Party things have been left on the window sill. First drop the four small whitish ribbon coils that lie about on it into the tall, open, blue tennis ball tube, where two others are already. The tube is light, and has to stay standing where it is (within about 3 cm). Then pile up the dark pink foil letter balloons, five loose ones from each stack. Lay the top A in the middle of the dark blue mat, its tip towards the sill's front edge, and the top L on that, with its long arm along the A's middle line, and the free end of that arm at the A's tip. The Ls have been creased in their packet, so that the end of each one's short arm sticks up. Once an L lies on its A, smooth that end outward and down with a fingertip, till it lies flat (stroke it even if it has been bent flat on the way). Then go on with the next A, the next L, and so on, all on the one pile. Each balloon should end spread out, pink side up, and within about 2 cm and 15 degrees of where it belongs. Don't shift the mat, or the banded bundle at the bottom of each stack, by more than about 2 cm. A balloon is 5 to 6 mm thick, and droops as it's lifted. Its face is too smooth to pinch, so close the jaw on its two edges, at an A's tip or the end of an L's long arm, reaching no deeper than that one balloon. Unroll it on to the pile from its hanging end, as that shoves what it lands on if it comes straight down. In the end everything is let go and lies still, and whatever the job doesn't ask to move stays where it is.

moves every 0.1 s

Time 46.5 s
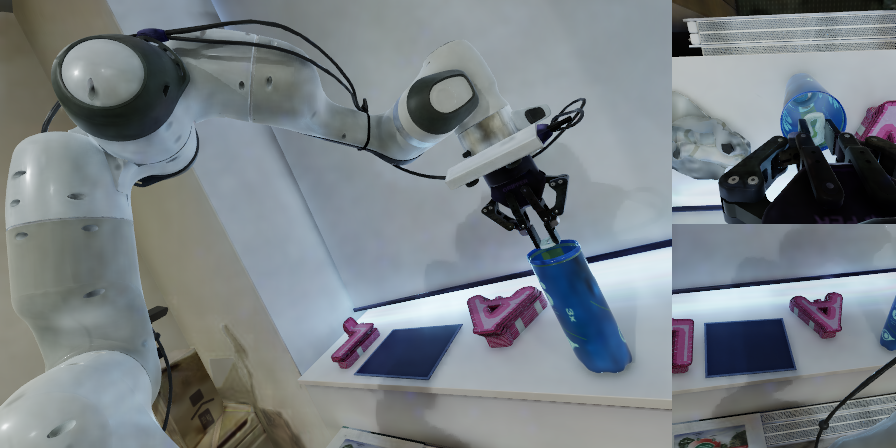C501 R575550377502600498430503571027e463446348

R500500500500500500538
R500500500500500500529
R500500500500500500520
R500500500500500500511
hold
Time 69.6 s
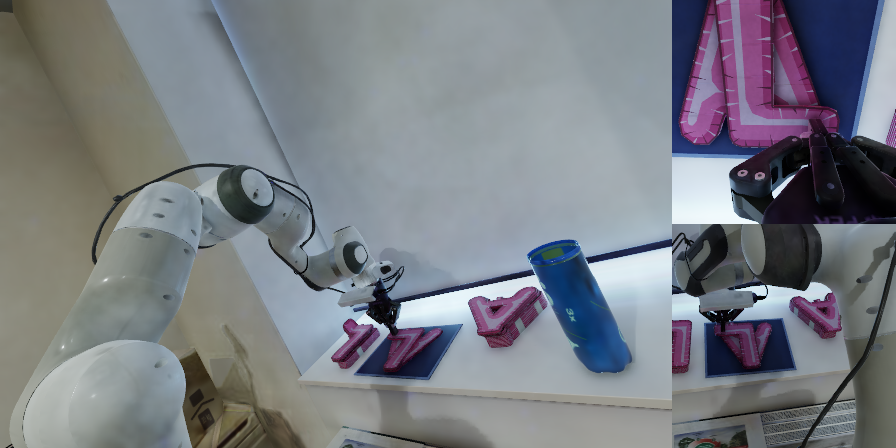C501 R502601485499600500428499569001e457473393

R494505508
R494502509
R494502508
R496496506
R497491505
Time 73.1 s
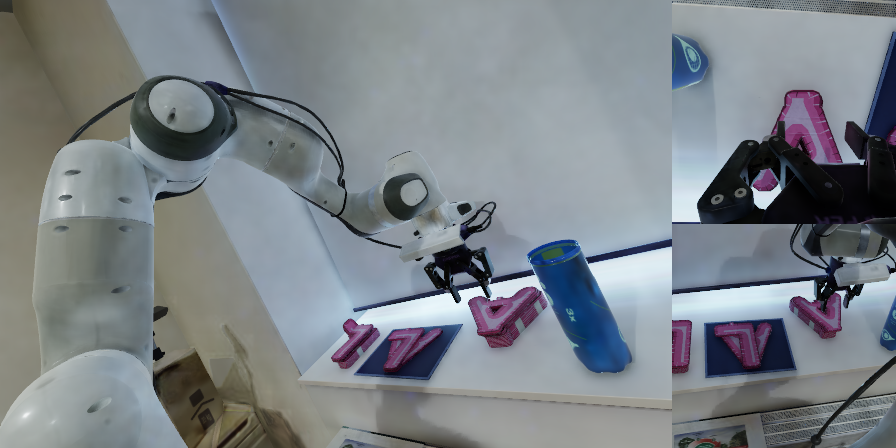C501 R550576420500600500424500565066e464451361

R502498494
hold
R498499500
R498499500
hold
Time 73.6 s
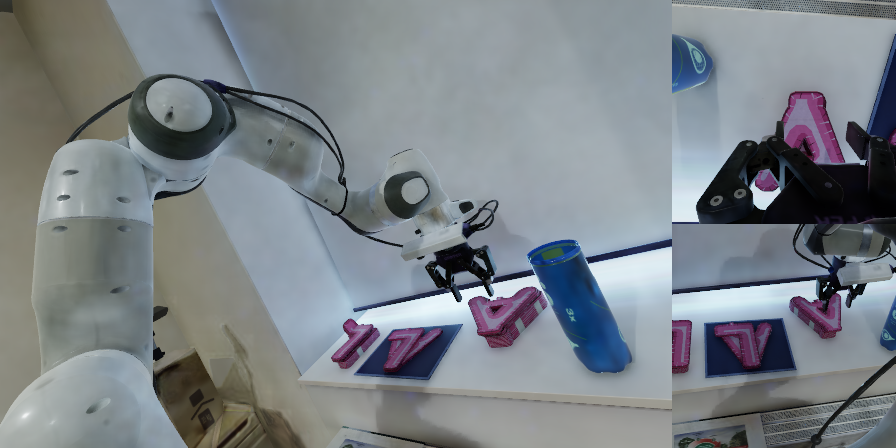C501 R550576419500600500424500565067e464451361

hold
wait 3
R498506499
R497512497
R496523495
R496530493
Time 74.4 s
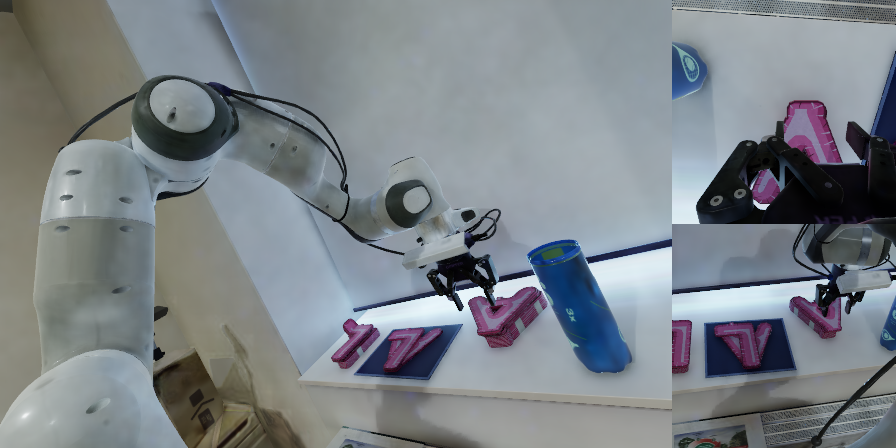C501 R548582417499600499424500565067e465452362

R497531495
R499527498
R501517500
R501512500
R502507501
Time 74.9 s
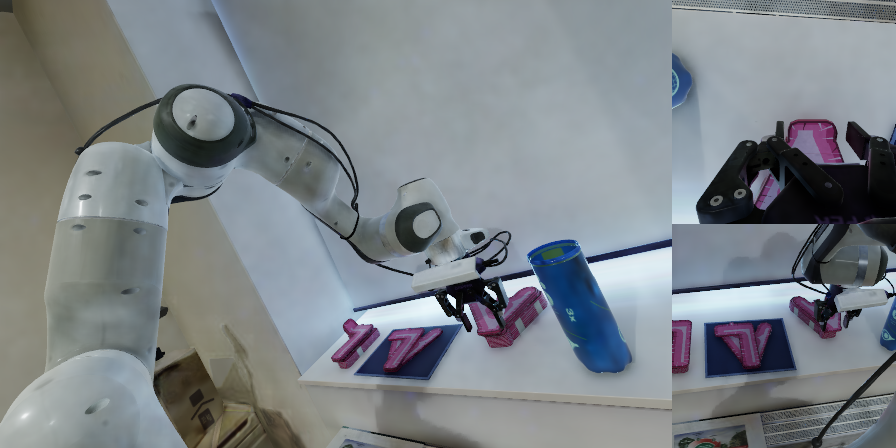C501 R547592416500600500424500565067e468456364

R502507501
R502505501500499500460
R502503500500499500460
R502500500500500500460
R501500500500500500460
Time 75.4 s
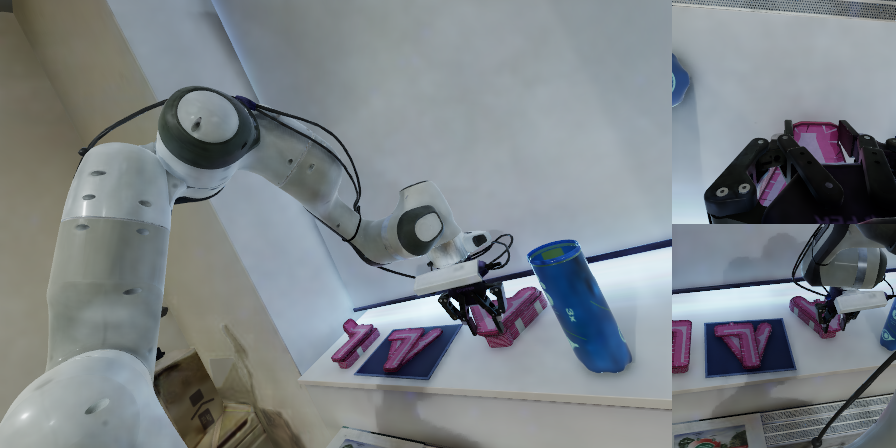C501 R547594416500600500423500564051e469457364

R501501501500500500460
R501501501500500500460
R501494501500500500460
R502487502
R503474504
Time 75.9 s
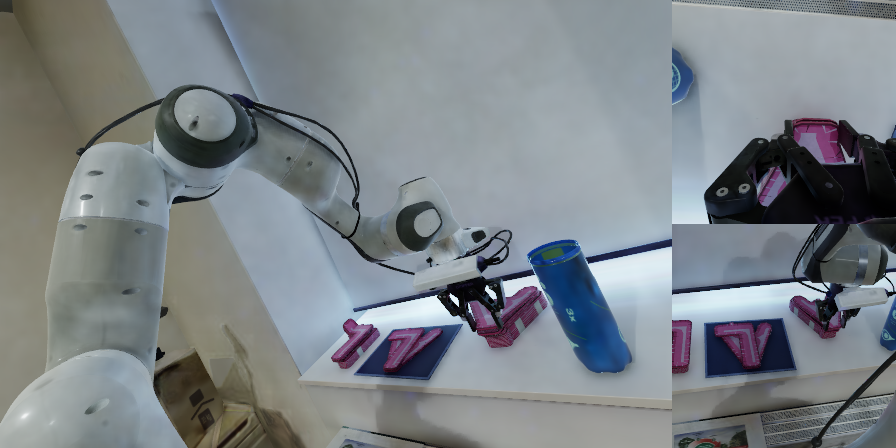C501 R548590416500600500423500564051e468456364

R504466505
R507461510
R510460514
R515463520
R518465523
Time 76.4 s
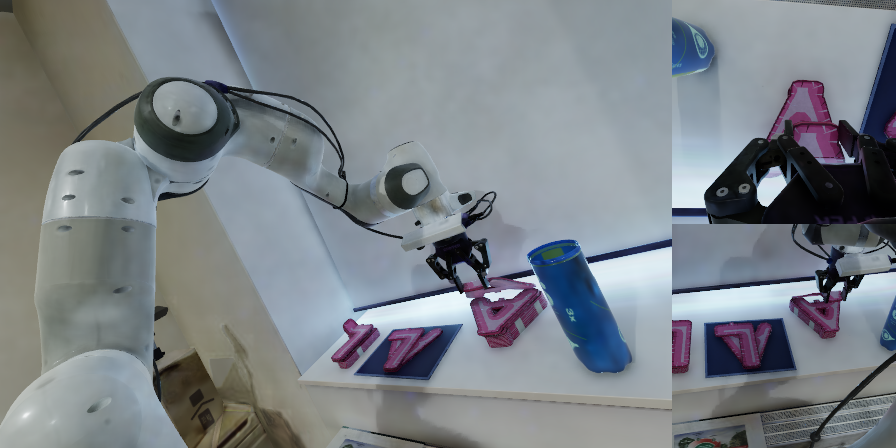C501 R554570423500600500423500564051e465452362

R518468521
R516470518
R510476512
R506482508
R502493503
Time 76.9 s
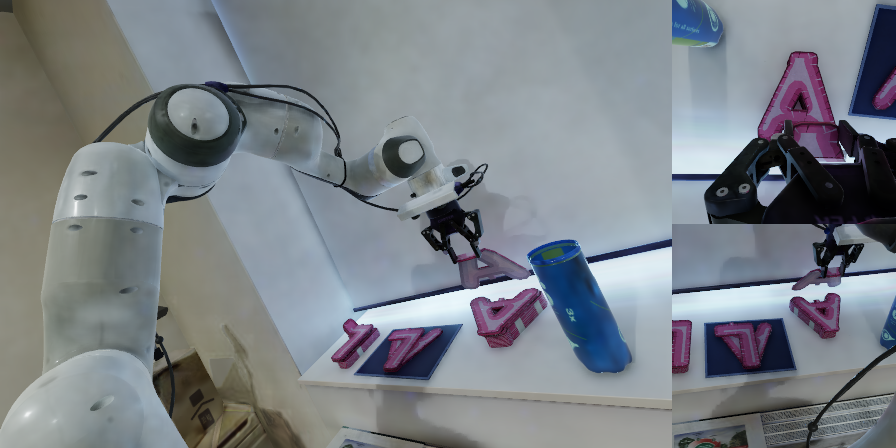C501 R560558430499600500423500564051e466454364

R501499501
R501501500
R501500500
hold
hold
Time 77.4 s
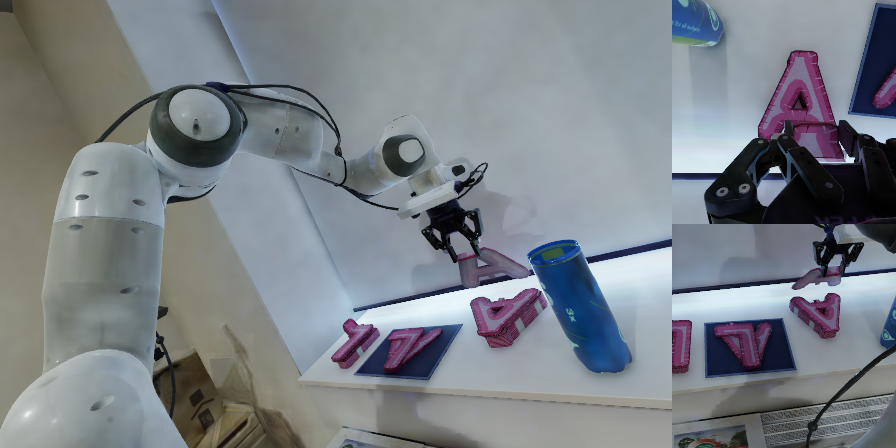C501 R560558431499600500423500564051e466454364

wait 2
R494496502
R487493506
R472489513500501500490
R463489517
R451493522500502499490
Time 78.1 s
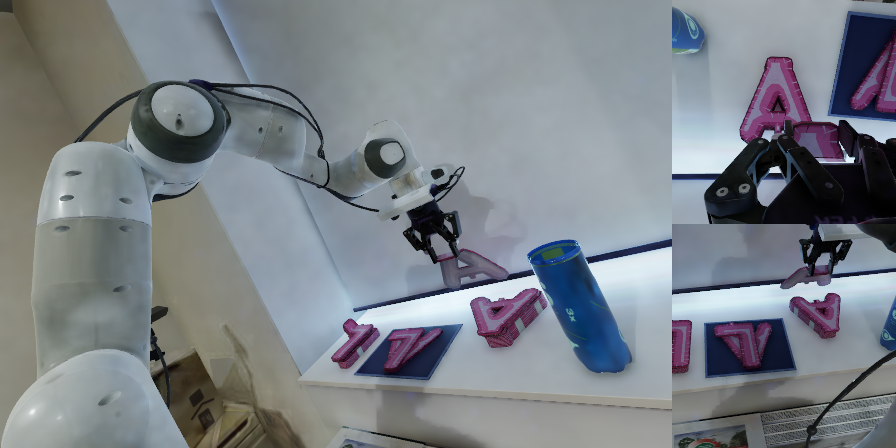C501 R548553437499600500424499565051e460450364

R447497525
R443503527500502499490
R445506526
R449512524500502500490
R451517523
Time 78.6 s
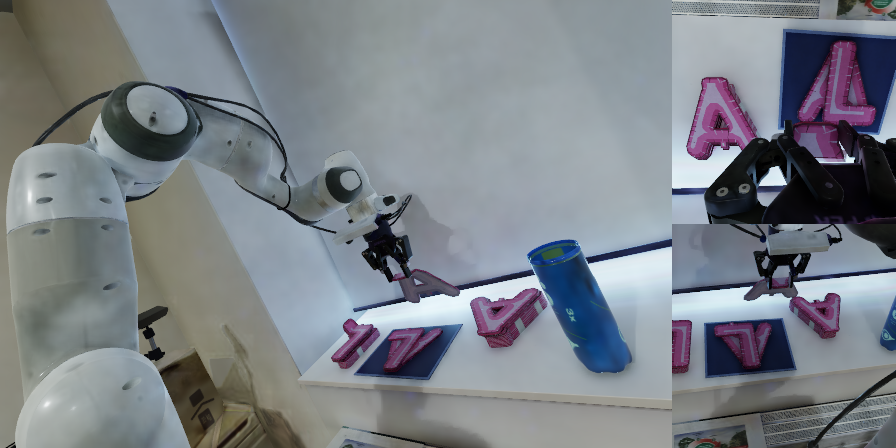C501 R519557451499600500426500567051e449445364

R460522520500502499490
R466523517
R471525513
R471526512501501500490
R478526503
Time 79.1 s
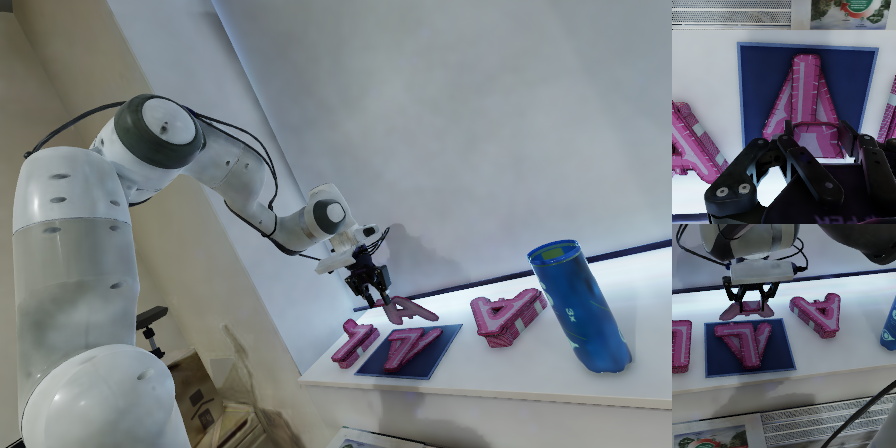C501 R501569458499600500427500569051e447446368

R485524494
R489525485
R485526483
R484530483
R485530485
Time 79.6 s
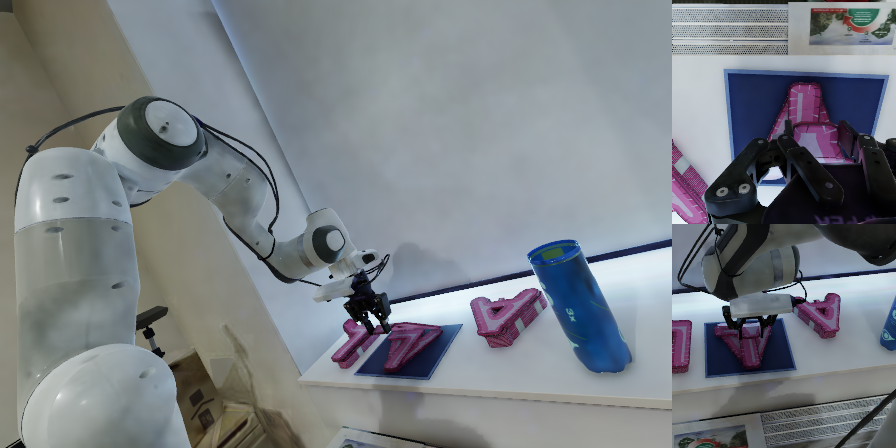C501 R493583451499600500428500569051e447447370

R490532489
R493534491
R496531495
R498527497
R499518499
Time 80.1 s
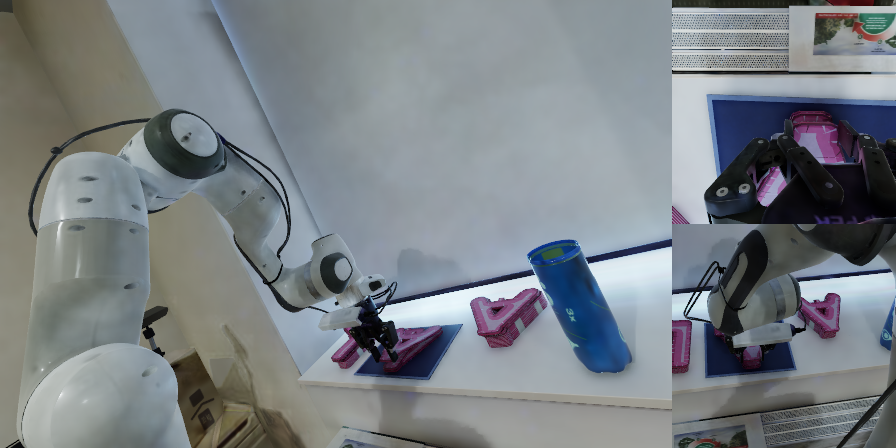C501 R490599447499600500428500569051e450451374

R500514499
R501506500500500500516
R501502500500500500516
R502499501500500499516
R501499500500500500509
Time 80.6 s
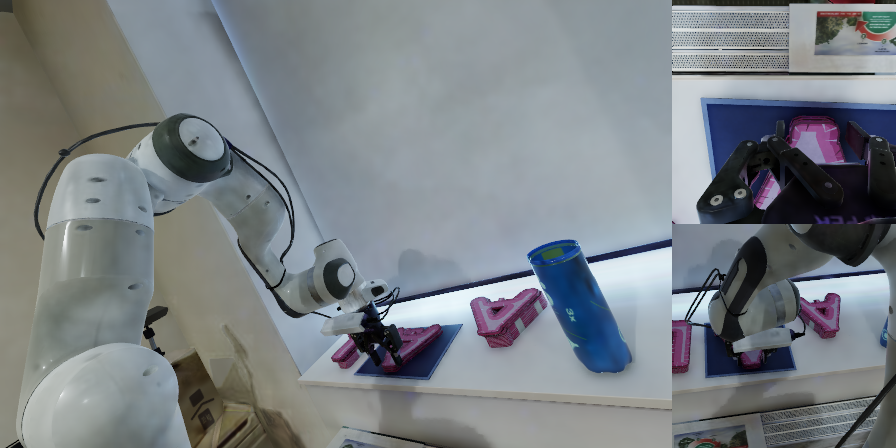C501 R490601447500600500428500569067e451452376

hold
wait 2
R499492500
R499485501
R494476506
R488472511500501500500
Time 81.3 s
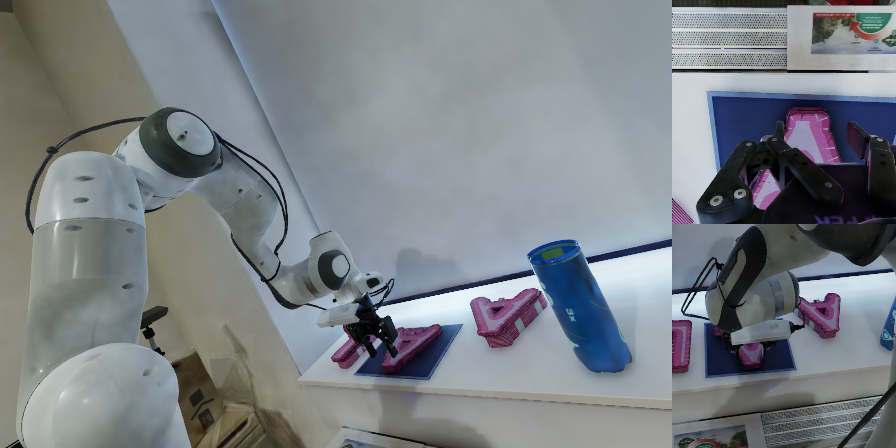C501 R489594449500600500428500569067e449450374

R477476524
R470480533499502500500
R466484541499503500500
R467483542
R468483541500502500500
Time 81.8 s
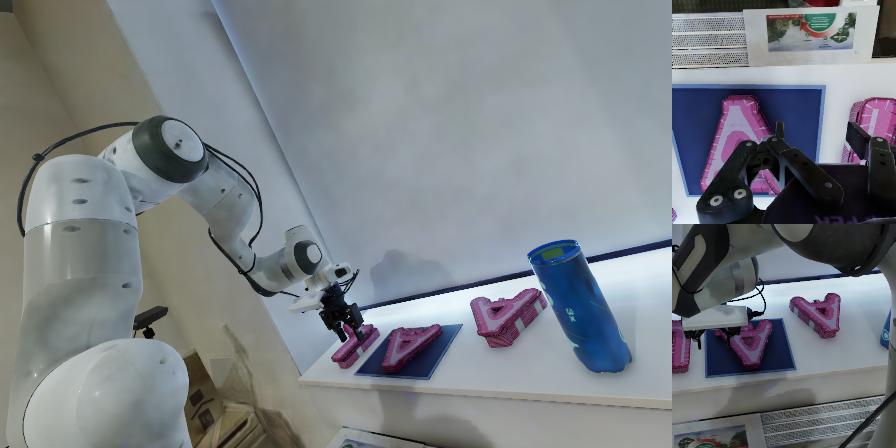C501 R472583468500600500430500571067e442449376

R467485540500503500500
R473487534
R478489529
R487493518
R492496513499501499500
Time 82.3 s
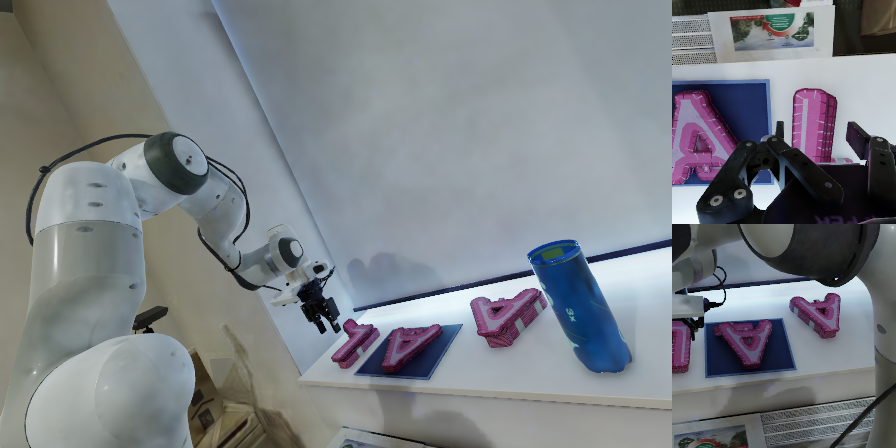C501 R460577482499600500431499573067e438451381

R497500505
R500501503
R502501500
R502501500
hold
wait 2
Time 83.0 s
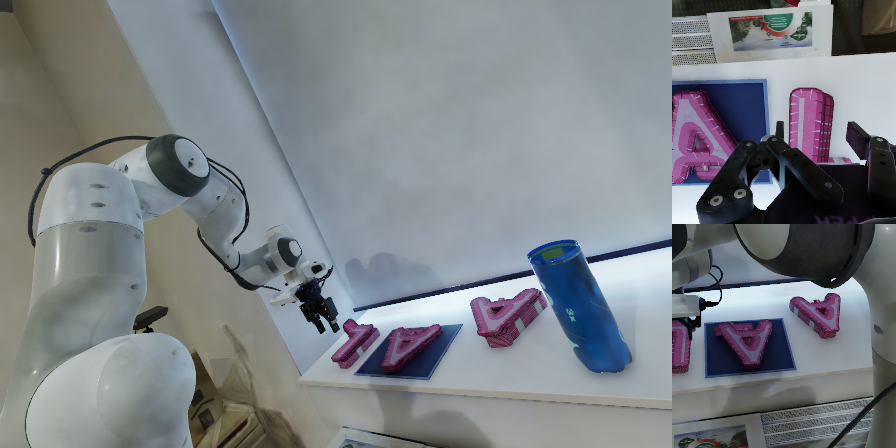C501 R459577483500600500432500573067e438452382

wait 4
R498506499
R497512497
R494523495
R493528493
R494529495
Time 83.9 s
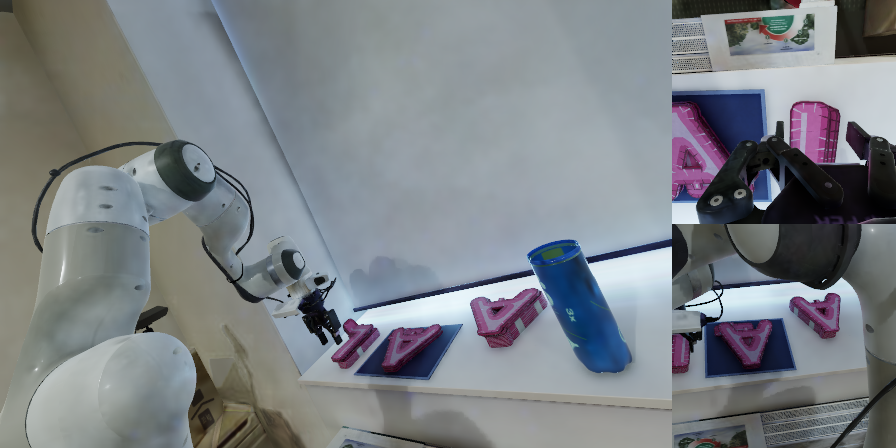C501 R457587481500600499432500573067e439454385

R497526498
R500517500
R501511500
R500506500
R500506500
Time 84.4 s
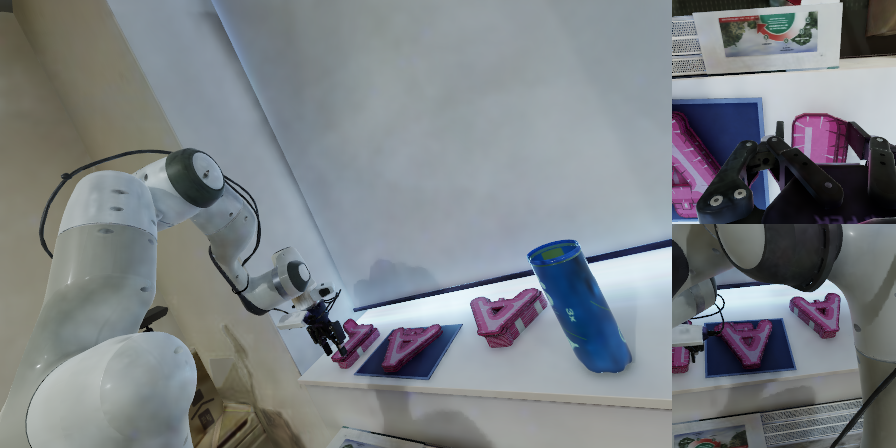C501 R457594480500600500432500573067e440457388

R500504501500500500460
R500501501500500500460
R500499500500500500460
R499500499500500500460
R499500499500500500460
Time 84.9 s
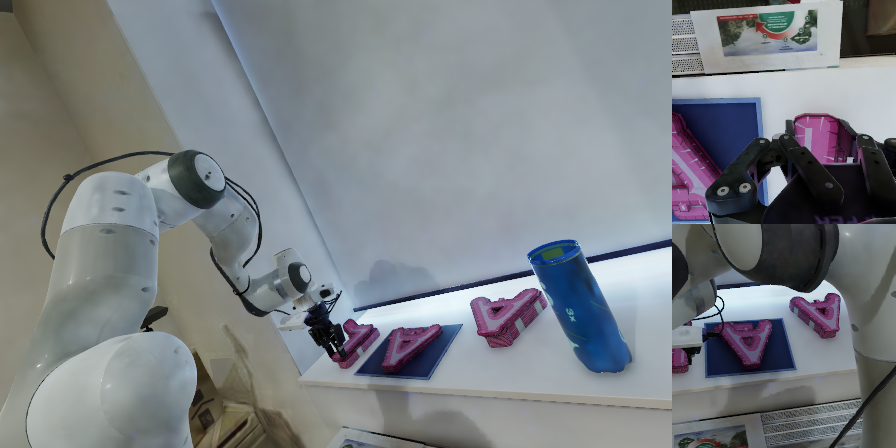C501 R457595481500600500432500573049e440458388

R499500499500500500460
R500493499500500500460
R501486500
R504471503
R505463505
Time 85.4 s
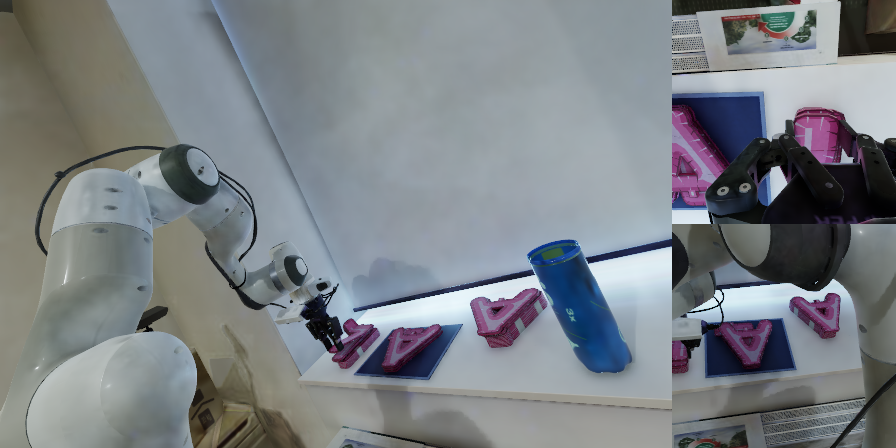C501 R458587481501600500432501573049e439455386

R510458510
R514458514
R520461519
R522464521
R520467521
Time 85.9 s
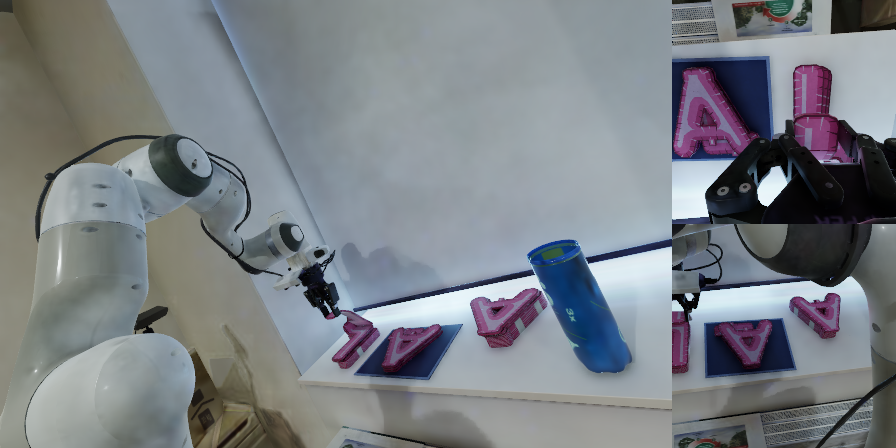C501 R467566489501600500432500573049e439452382

R518469520
R512474514
R509480509
R504492504
R501499503
